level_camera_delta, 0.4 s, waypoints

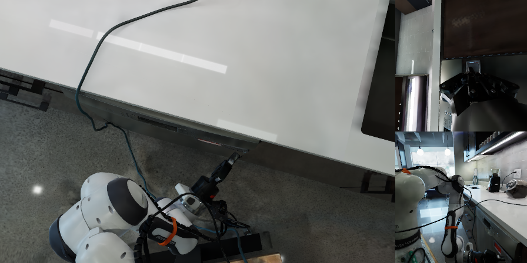R 122 1250 105, 65 -24 72, 6 96 26, 0. Camera 1074, 0 99 15, 100 0 0

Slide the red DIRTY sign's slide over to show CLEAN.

R506509519500500498501
